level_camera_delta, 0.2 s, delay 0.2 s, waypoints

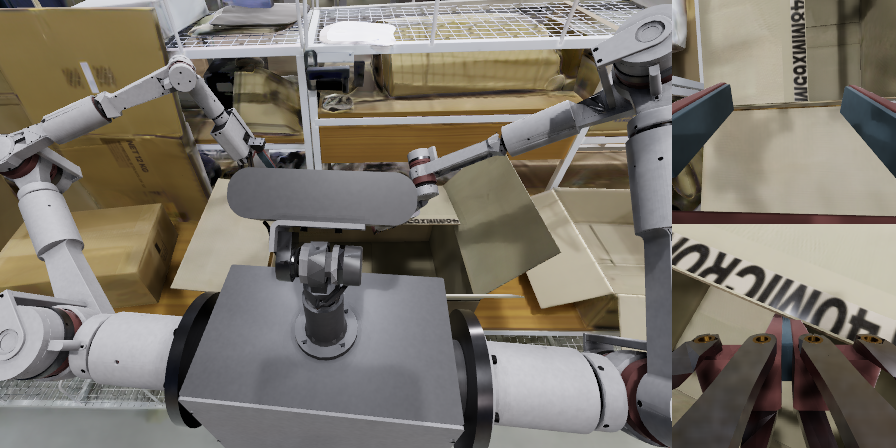R 90 696 680, -22 83 50, 92 1 38, 0. L -190 539 714, 38 92 6, -9 10 -99, 77. Base. Head 0 47. Camera 981, -2 70 71, 100 3 0

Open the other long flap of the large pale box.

R500477507503500499500 L500500500499500499501 B500500500 E500497
